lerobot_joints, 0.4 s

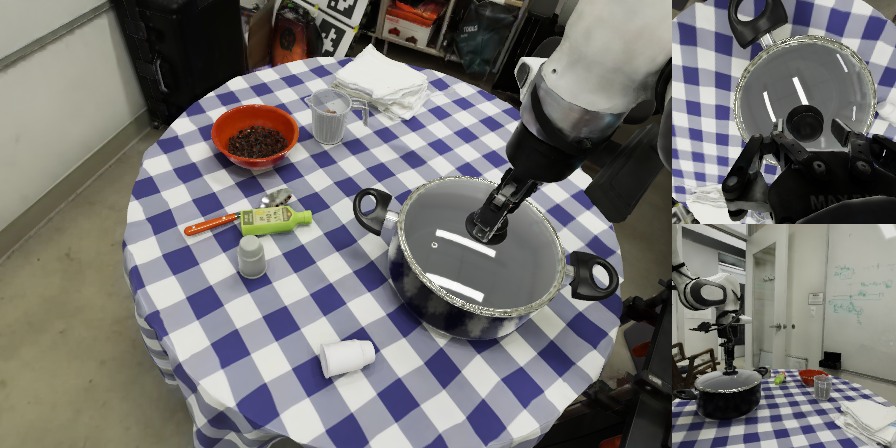R joints 5 8 6 -139 -4 147 20, 482 95 155, 0 -1 -100, 9 100 -1, 66. Camera 463 514 570, 33 -50 -80, -76 -64 9
{"j1.pos": 4.8, "j2.pos": 7.5, "j3.pos": 6.5, "j4.pos": -139.1, "j5.pos": -3.6, "j6.pos": 146.9, "j7.pos": 20.3, "grip.pos": 79}

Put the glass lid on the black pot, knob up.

{"j1.pos": 4.6, "j2.pos": 5.8, "j3.pos": 6.7, "j4.pos": -138.8, "j5.pos": -2.5, "j6.pos": 145.1, "j7.pos": 19.3, "grip.pos": 100}
